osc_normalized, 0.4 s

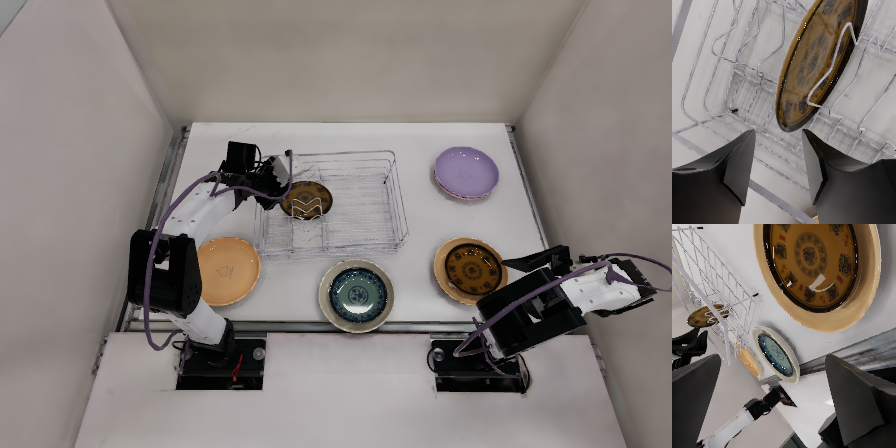R 143 -373 149, 62 38 -69, -62 -30 -72, 87. L 394 188 133, 51 -50 -70, -82 -51 -24, 40. Camera -170 26 940, 50 1 -87, 1 -100 0

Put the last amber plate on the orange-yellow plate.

[0.000, 0.000, 0.000, 0.000, 0.000, 0.000, -0.99, 0.044, -0.053, -0.071, -0.005, -0.005, 0.004, 0.45]
